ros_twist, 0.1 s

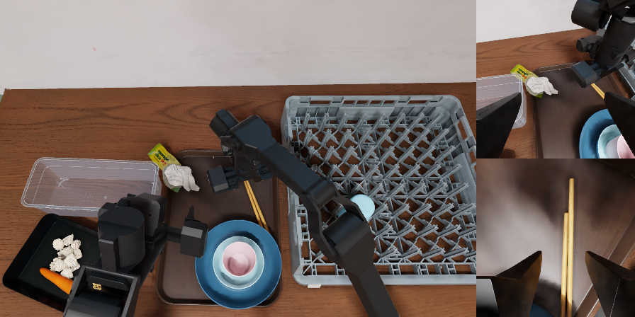R 392 24 58, 1 0 -100, 27 -96 0, 44. L 269 183 245, 79 -20 -58, -25 -97 0, 86. Camera 61 57 837, 46 -2 -89, -4 -100 0

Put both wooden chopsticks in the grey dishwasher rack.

right_twist: {linear: {x: -0.002, y: 0.000, z: -0.096}, angular: {x: -0.03, y: 0.02, z: 0.06}}
right_gripper: {position: 0.046}
left_twist: {linear: {x: 0.000, y: 0.000, z: 0.000}, angular: {x: 0.00, y: 0.00, z: 0.00}}
left_gripper: {position: 0.086}
